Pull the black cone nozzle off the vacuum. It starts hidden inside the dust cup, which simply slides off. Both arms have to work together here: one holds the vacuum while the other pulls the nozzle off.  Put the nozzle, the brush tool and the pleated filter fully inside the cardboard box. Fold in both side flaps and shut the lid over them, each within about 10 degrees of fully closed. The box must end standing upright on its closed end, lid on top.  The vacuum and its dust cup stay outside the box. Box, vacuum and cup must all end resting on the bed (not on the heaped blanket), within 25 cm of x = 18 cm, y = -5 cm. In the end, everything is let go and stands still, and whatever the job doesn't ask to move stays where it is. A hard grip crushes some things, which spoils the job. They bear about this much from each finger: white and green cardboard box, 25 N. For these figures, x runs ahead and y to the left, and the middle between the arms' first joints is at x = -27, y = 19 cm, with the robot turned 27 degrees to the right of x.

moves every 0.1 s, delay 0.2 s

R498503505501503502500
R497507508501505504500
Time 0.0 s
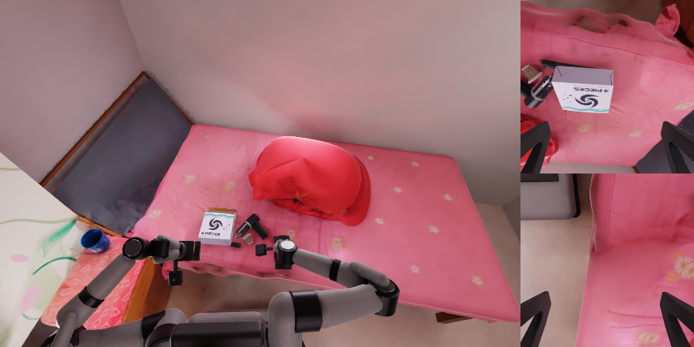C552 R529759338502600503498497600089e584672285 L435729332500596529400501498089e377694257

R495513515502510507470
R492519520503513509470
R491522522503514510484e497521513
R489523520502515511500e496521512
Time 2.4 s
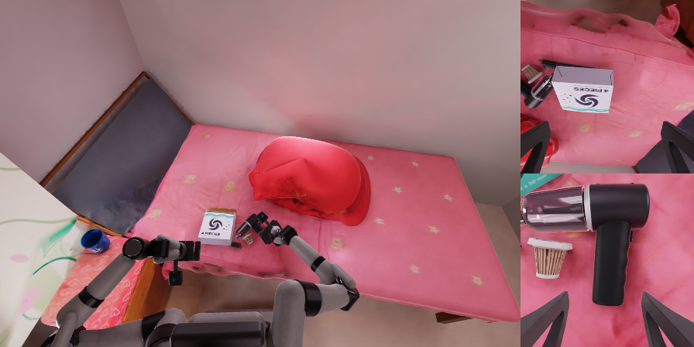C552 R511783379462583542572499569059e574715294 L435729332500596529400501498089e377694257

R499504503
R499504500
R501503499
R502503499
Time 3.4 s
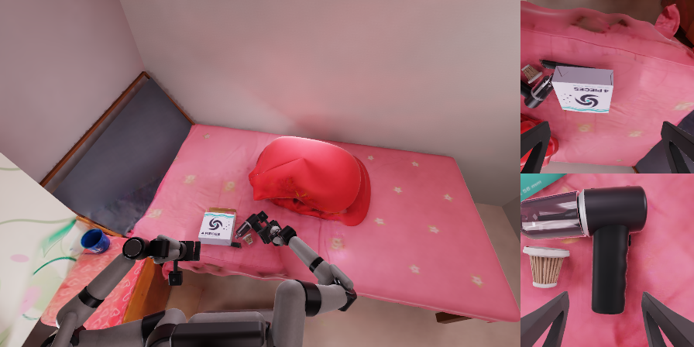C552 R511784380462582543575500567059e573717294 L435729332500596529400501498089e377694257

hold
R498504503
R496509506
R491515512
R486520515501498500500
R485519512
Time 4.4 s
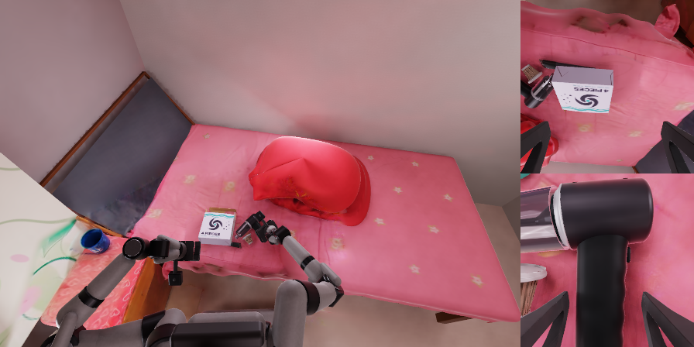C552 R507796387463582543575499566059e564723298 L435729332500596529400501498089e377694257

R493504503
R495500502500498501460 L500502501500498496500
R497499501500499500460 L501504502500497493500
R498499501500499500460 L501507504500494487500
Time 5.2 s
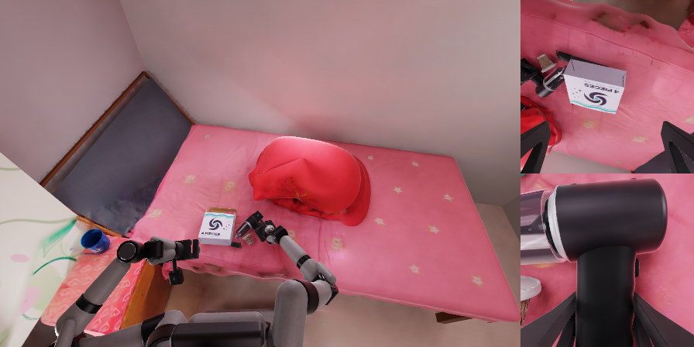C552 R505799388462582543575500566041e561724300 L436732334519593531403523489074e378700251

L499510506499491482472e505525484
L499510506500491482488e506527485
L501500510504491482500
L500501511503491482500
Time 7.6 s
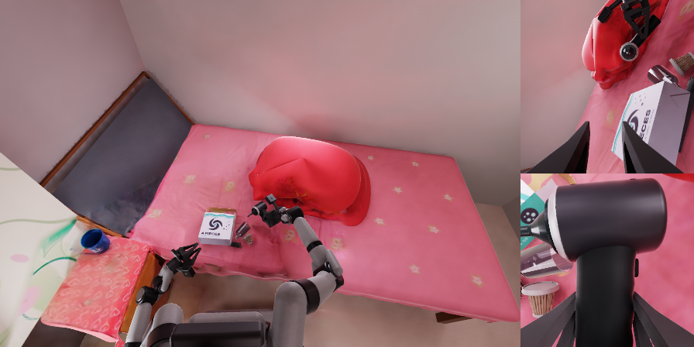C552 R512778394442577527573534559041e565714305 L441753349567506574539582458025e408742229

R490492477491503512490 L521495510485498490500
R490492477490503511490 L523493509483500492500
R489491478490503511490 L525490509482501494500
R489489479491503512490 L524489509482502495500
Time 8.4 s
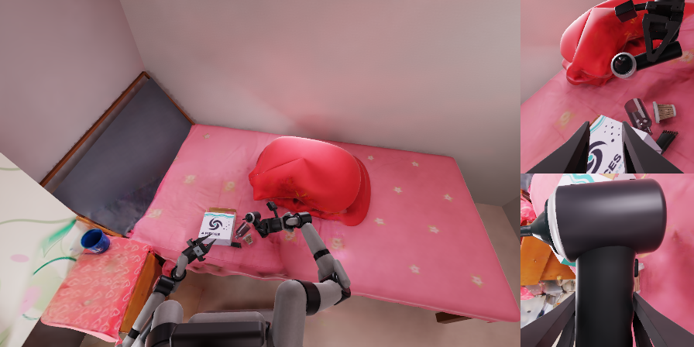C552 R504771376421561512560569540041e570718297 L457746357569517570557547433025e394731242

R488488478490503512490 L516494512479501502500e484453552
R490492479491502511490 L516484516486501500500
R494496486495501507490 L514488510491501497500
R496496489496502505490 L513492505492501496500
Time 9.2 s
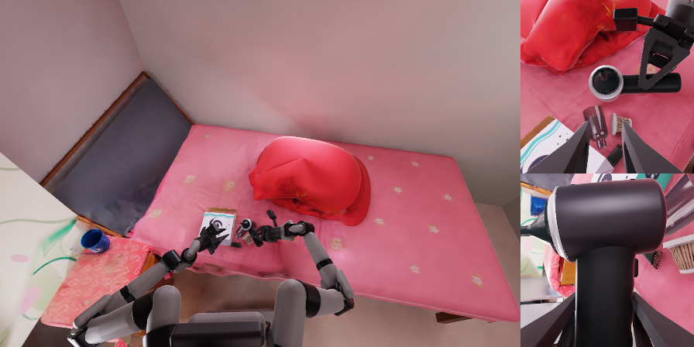C552 R497766364410544507544587522041e572723291 L471744361574538556556512418025e381711267

R499496497 L505498501497500499500
R499497497499501502490 L504499500497501499500e500490508
R498497497 L504500501496501499500e500488510
R498496497499500502490 L503495505497500499500
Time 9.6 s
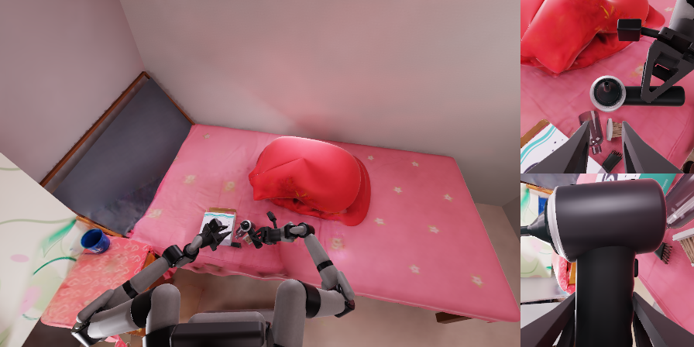C552 R497765363409541506542589520041e573723290 L473744362575540553556505417025e382710271

R498496498499501503490 L504494505498500499500
R498497497498501503490 L506498501496500499500
R499498499 L503500501e500493507
Le499491505
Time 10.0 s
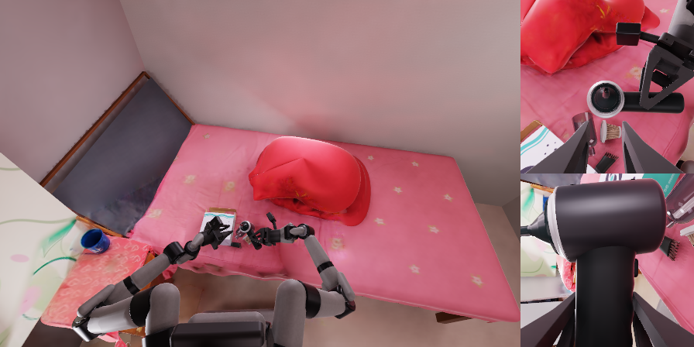C552 R496764361408539506539590517041e573723289 L475742363576541551555501417025e382708273

L498497503
L498497502
L499499502
L500498502
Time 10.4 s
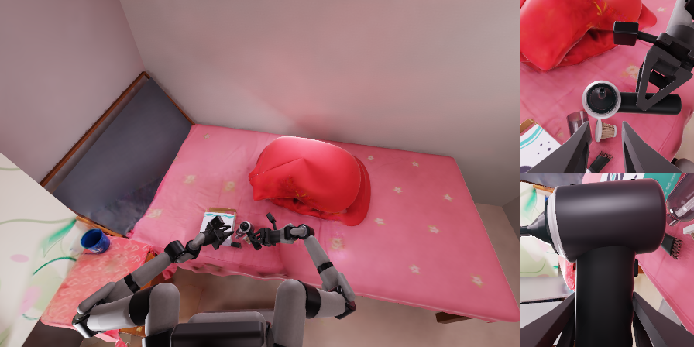C552 R496764361408539506539590517041e573723289 L475743363576542550555500416025e382707275

hold
hold
hold
hold
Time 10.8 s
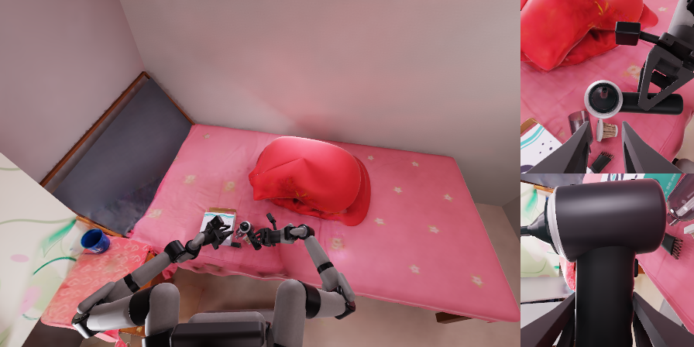C552 R496764361408538506539591517041e573723289 L475742363576542550555500417025e383708275

L505502504
L510504508
L515507511
L516508511e513511515
L515506509e511507514
L509502508
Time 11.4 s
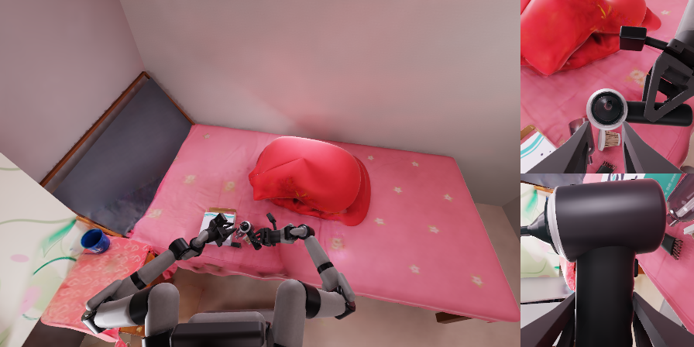C552 R496764361408538506539591517041e573723289 L480745367576541550556499417025e386712278

L507502507
L506506504
L506507503
L505505503
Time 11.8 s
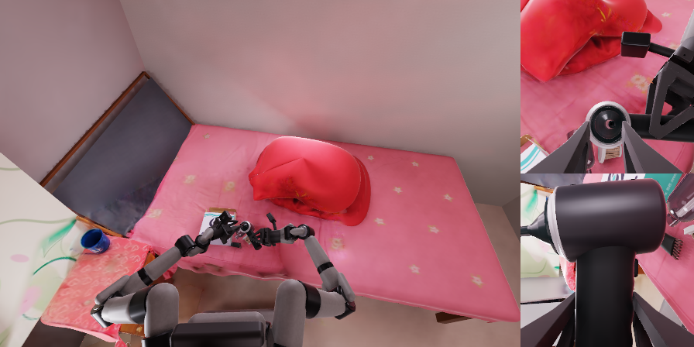C552 R496764361408538506539591517041e573723289 L483745370576540551556499417025e389714282

L504505502e503497506
L503504501e501495505
L502502503
L504501503
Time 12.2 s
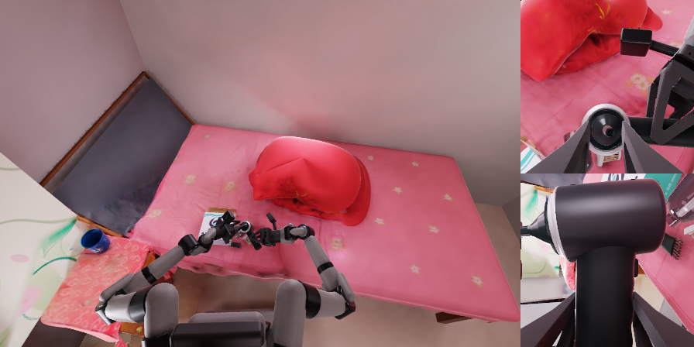C552 R496764361408538506539591517041e573723289 L485747371576542550555500417025e390715284

L505502502
L503502500
L501502500501500501495
L499503500501500501495
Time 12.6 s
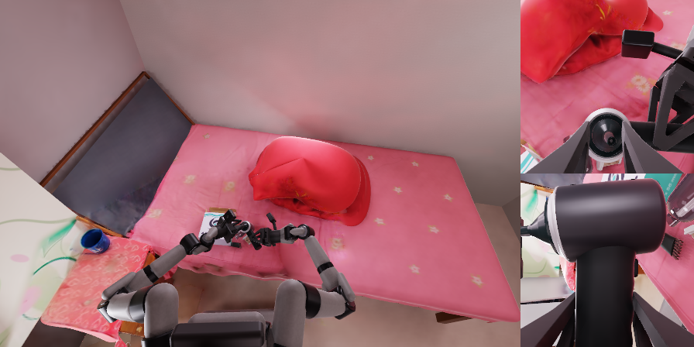C552 R496764361408538506539591517041e573723289 L486747372576541550556499417025e391716285

L500502500500501501492
L500502499500501501492
L500502499500500501492
L500501499500500501494
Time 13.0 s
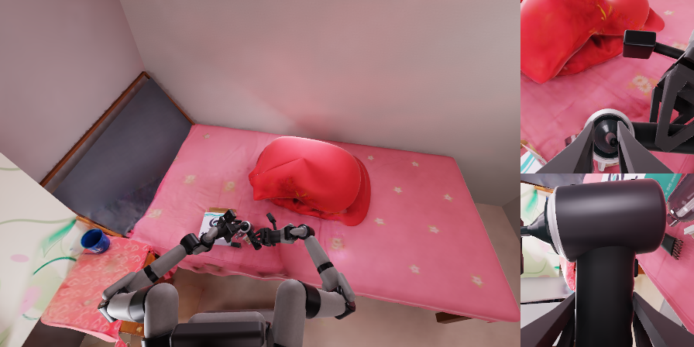C552 R496764361408538506539591517041e573723289 L486747373576541551556500417014e391716285

L500500500500501501495
L499501500500500501495
L498501501500500501495
L499501500500500500495
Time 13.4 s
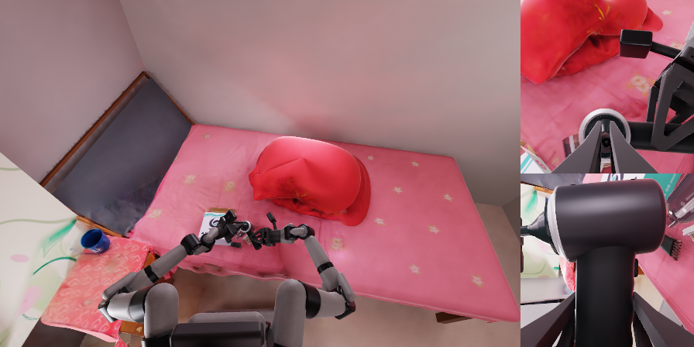C552 R496764361408539506539590517041e573723289 L487747372576541550555500417006e391716285

L499500501500500500495
L499500501500500500506
hold
hold
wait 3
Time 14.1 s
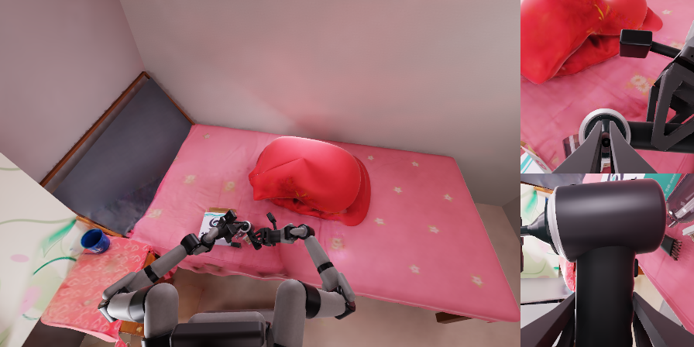C552 R496764361408539506539590517041e573723289 L487747372576541550555500416006e391716285

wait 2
R500501500 L499498500
R501503500 L498497499
R503507502501500499490 L497492498
R506511504 L495490498
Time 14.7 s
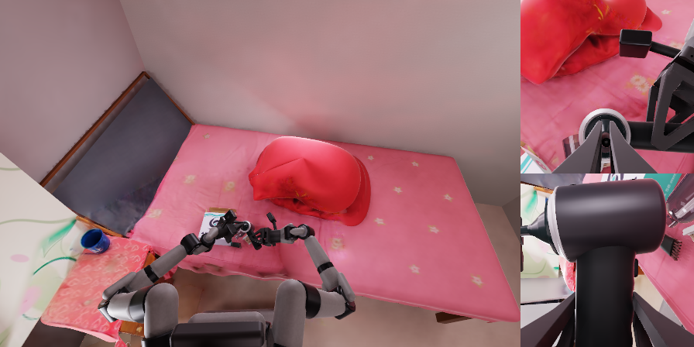C552 R496764361408538506539591517041e573723289 L487747372576541550555500416006e391715285

R513515511505499492490 L495488496
R521520518509499485490 L496486494500500501500
R523516521511499484490 L498487490499500503500e492481501
R514505520512497487490 L500493484497501503500e493480501
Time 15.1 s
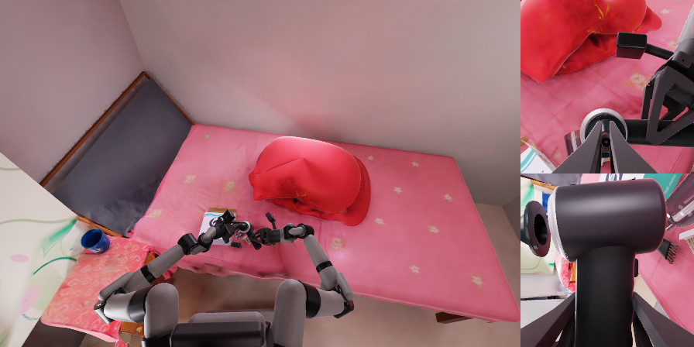C552 R501771365413549508549583526041e572722291 L484743371575543551556501417006e389711284

R513504521513497486490 L505509481495502506500
R514506520512497486490 L508523481494502508500
R512505518511497487490 L514530483494502508500
R513504518511497488490 L515532488495502507500
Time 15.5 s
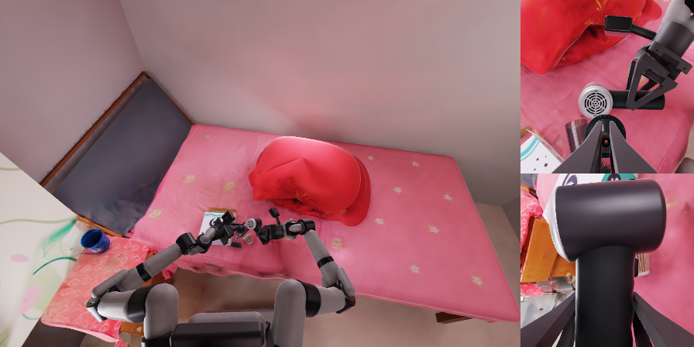C552 R506773372422562513561568540041e573720293 L484746365572552547554501416006e388708285

R509503513508498491490 L512521492497502504500
R509503513508498491490 L512521491497502504500
R511505516510498489490 L513528490497502506500
R510503514508498491490 L513524489496502505500
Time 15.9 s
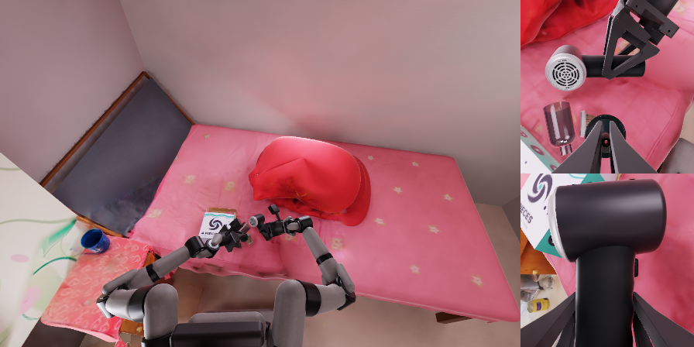C552 R510776377431570519568554550041e573717295 L487757363567560543553501415006e392713288

R510502515508498491490 L513522490496502505500
R513504517510498488490 L513527491497501506500
R510504514508499491490 L513524490497502504500
R511505514509498490490 L514523490496502504500
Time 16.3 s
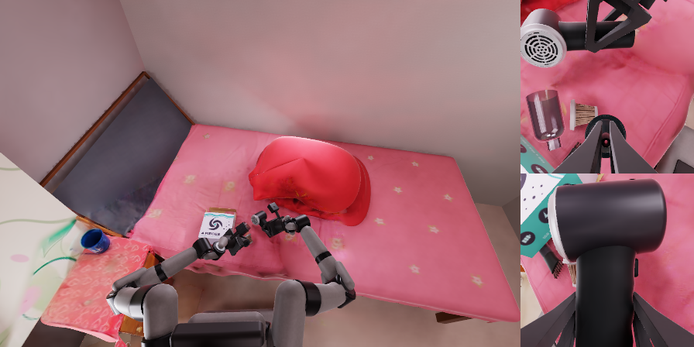C552 R514778383441577526573537558041e572716296 L491769360561569539552502415006e397717291

R515506518511497487490 L512529490496502506500
R511503514507499491490 L512521488497502503500
R511505515508499491490 L510517492498501501500
R513510519512498487490 L508523494498501502500
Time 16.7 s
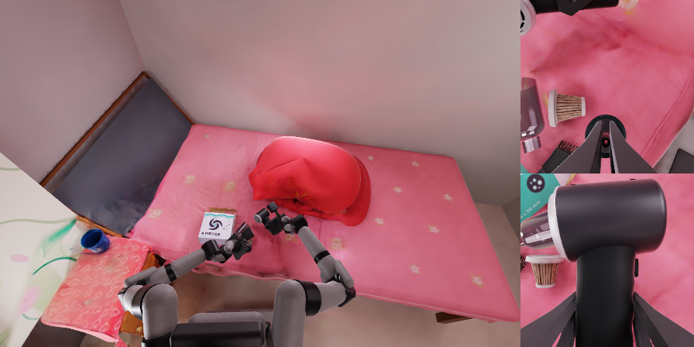C552 R518781387451581532575521563041e572715297 L494779358557574534550501414006e402721293

R511518517510498489490 L507527492
R508524511506499492490 L508524491
R503525506503499496490 L507518494e506513493
R498525503 L508514493e505512494
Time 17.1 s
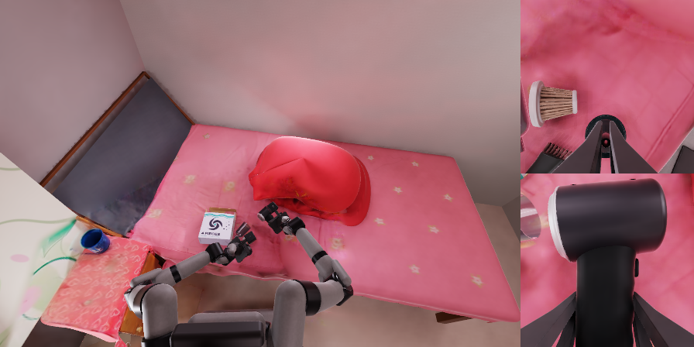C552 R523787393462582542575501566041e570717298 L494789359554577534551502414006e405724293

R497519502 L508509493
R498515501 L507505495
R498509501 L507501495
R498506501 L507500495
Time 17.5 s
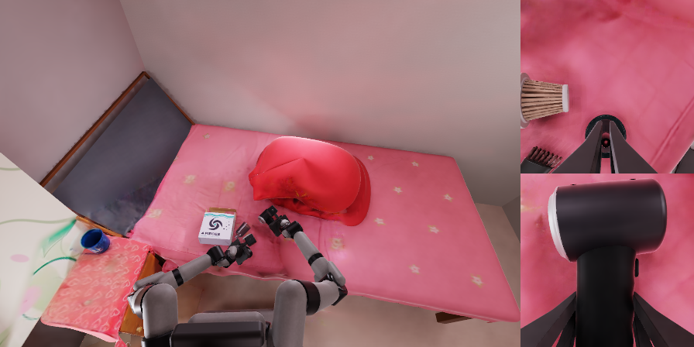C552 R523796393462582542575500567041e567720299 L494793358554577534551502414006e407727292

R499502502501500500521 L507500495499501498521
R499500502501500500521 L507500494499501498521
R499500501501500500519 L506500494500501498512
L506499495
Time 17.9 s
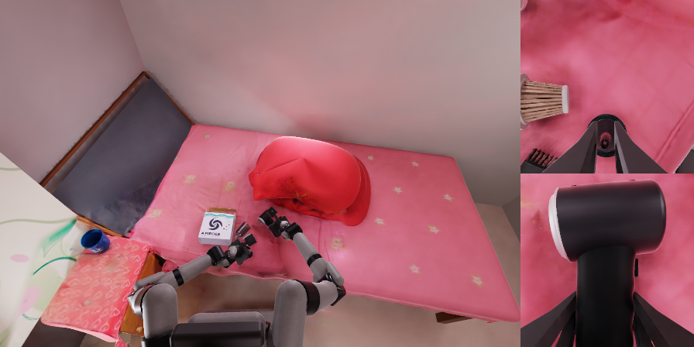C552 R523797393462582542575500567057e566721299 L494794358554577534551502414024e407727292

L504499496
L503499497
L502500498
R501494500 L499494498
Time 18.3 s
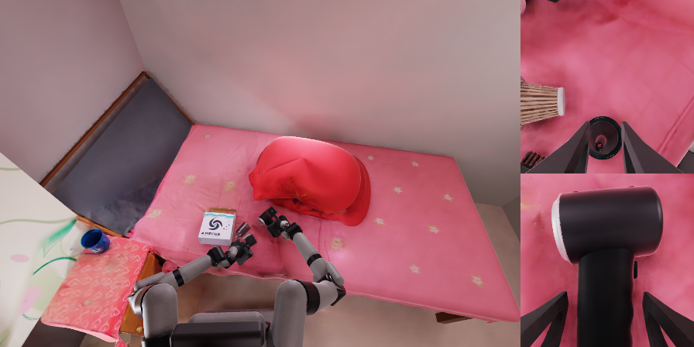C552 R523797393462582542575500567060e566721299 L495793357555576534551501414025e407727291

R502488498 L497487497
R504479495 L493476496
R512475493 L488470497
R510470493501498497500 L481465500497497499500
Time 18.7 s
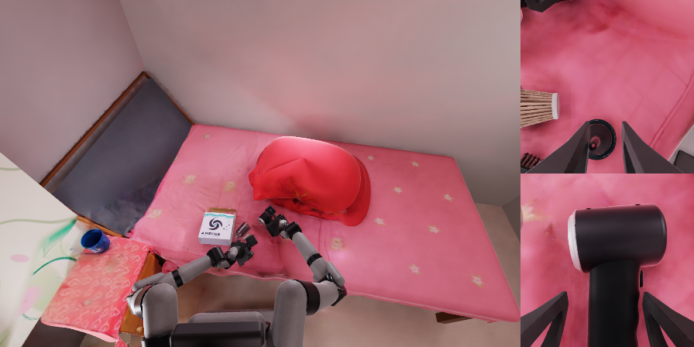C552 R521792392460581543574501568060e568719298 L496789354558575532549499413025e404726291

R507468493503495496500 L474466502495494497500
R500479492505490494500 L467479503492491495540
R495493490506486492500 L466491502489489492540
R490498492506484492500 L466497501488489491540e481496480
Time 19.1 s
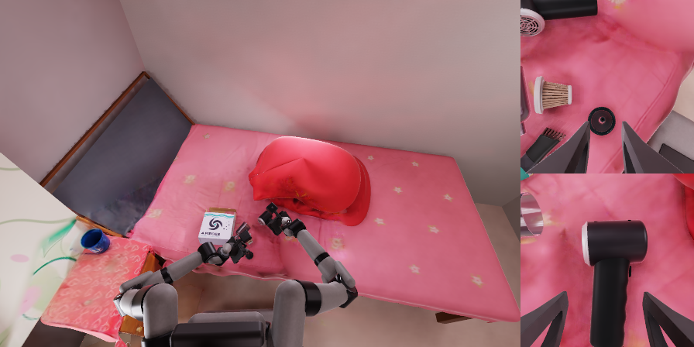C552 R523780391461581545568493573060e574713296 L489774355560573531554491417040e397720288

R490499492506485492500 L469498498487489490531e483496481
R490497494507485492500 L472496497487489490519
R490494495508484492500 L471496498487490490507
R490497494508484492500 L471495500488490490500
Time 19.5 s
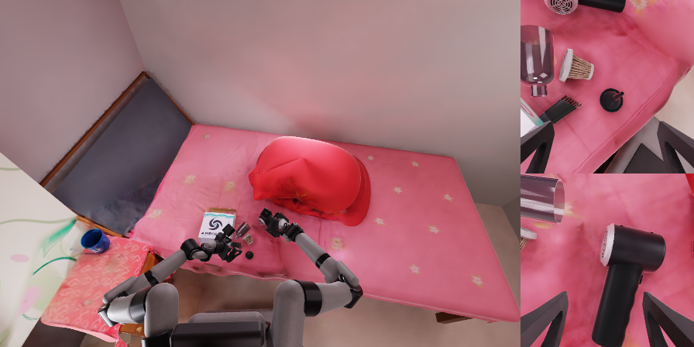C552 R518780388460580544549478584060e576709295 L475773355566569530565469430088e390717281

R490498493507485492500 L470495501488489490500
R490498493507485492500 L469496500488489490500
R490496494507485492500 L468496501488489490500
R490497494507485492500 L469496501487489490500
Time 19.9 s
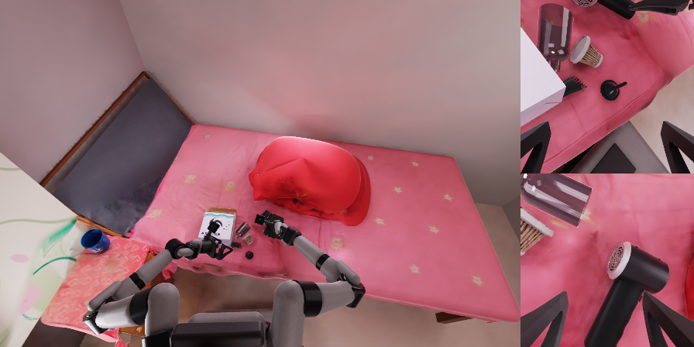C552 R512778385458579545526463589060e577707295 L465770355572563529566448446089e384711276

R489497494507485492500 L469495502488488490500
R490498493507485492460 L469494502488488490500
R490497493507484492460 L469495502488489490500
R490498494507484491460 L469496504488489490500
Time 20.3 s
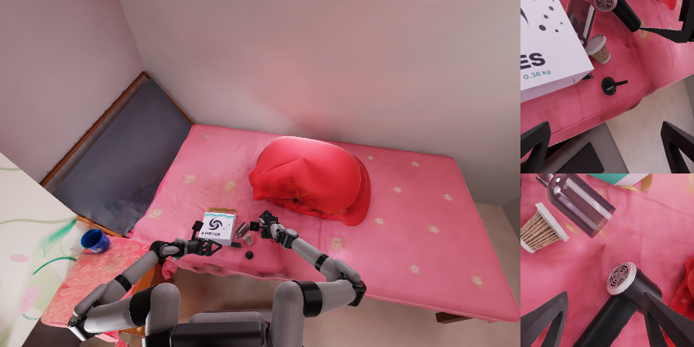C552 R507777383457578545502451587046e577704296 L453767355577556530563430468089e380704273

R490498495507485491474 L470496505488489490500
R490498494507485492491 L470499507488489490500
R490498494507485492500 L470503509488490490500
R491498494507486493500 L474510515489491491500
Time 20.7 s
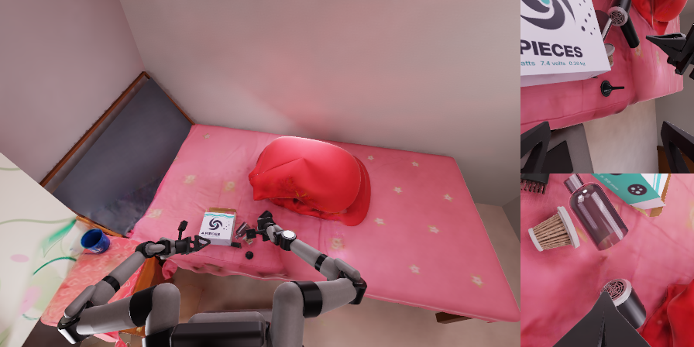C552 R503776380456578544476442578000e577702296 L441766356580549535555417490089e379701272

R492498495506487493500 L480513521491491491500
R494500497504491495500 L489508520494493492500e511527509
R495500498504492495500 L493510522496496494500e515528513
R494500496505491494500 L494517524496496494500
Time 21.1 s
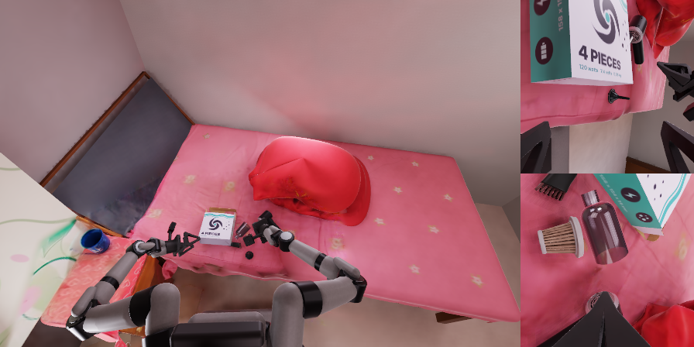C552 R499775378455578544458438566000e576700297 L430773362581545538545411509089e382707275

R493500495504490494500 L495523524496496495500
R491499495505487494500 L497516523497497495500
R489498496507485492500 L497509524499498496500
R489499495508485492500 L500501516
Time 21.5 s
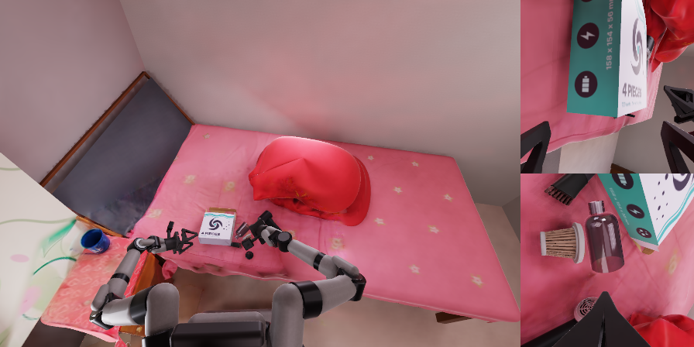C552 R496774376454578543443437553000e575699298 L426784369581543540539410517089e388716282

R488498495508485492500 L503496508
R488498496507485492500 L502494503
R486498497507485492500 L500496502
R492499499505492496500 L500496501
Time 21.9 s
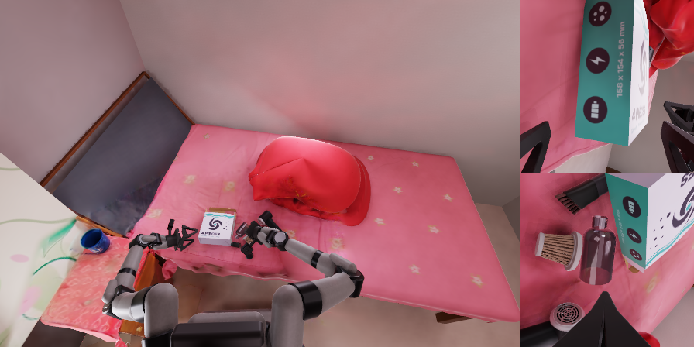C552 R491774374454578541427440531000e574698300 L426785373581541541538409517089e392718287

R492500499503494497500 L500496501
R492502499503493496500 L499497501
R491501499503493496500 L500498501
R492500500503495497500
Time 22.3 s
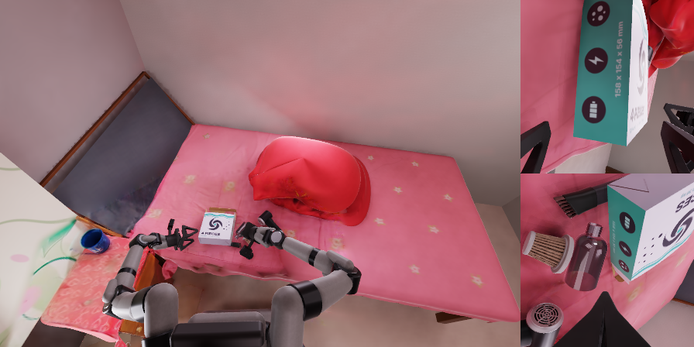C552 R487773373453578541420443518000e572697302 L426784373582541541537409517089e392718287

R495501500502496497500
R497502499501496498500
R497502499502497498500
R497502500502497497500
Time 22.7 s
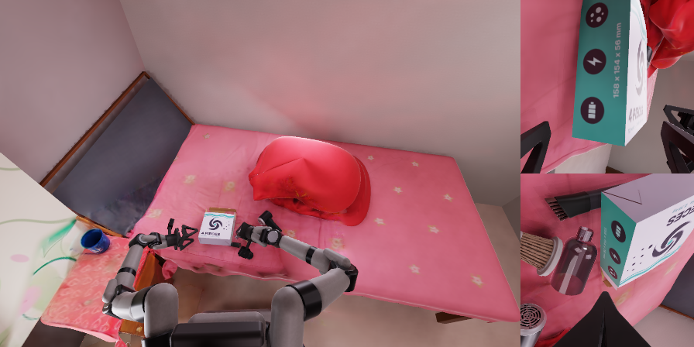C552 R484773373452578540417445510000e570698304 L426784373581541541537409517089e392718287

R495501500501496498500
R497500501
hold
R502501501
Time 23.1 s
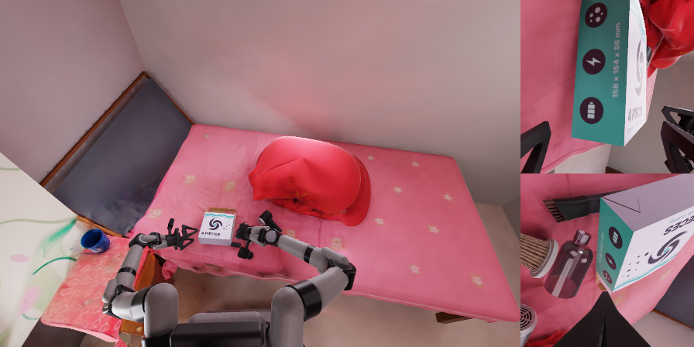C552 R482773373452578540416446505000e569698305 L426784373582541541537409517089e392718287

R502501501
hold
hold
hold
hold
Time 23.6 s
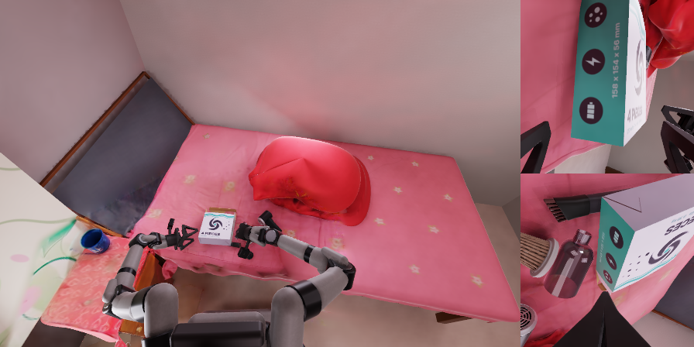C552 R482773373453579540416447505000e569698305 L426784373582541541537409517089e392718287

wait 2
R499503505500501500506
R497506509
R492511517
R488513523501501500500
R486516518 L503501502
R484516509 L506503505
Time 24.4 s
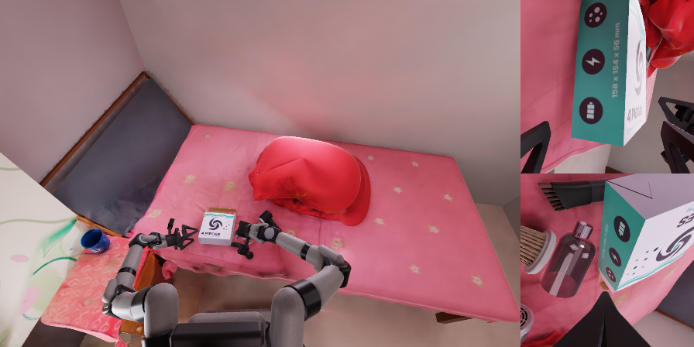C552 R481777381455579542415448506000e565701308 L426784373582541541537409517089e393718287

R486516507 L512506509500500499500
R488515508 L516509511
R489514507 L519507509
R489513506 L520503508
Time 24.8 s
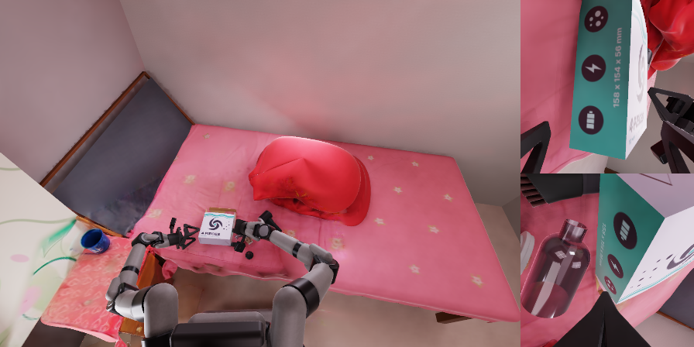C552 R477784385455579542415448506000e558706311 L429786376582541541537409518089e395720290

R491508504 L518501506500500499500
R493504502 L517500505500500497500
R496501501 L516497504501500492500
L516494504502500487500
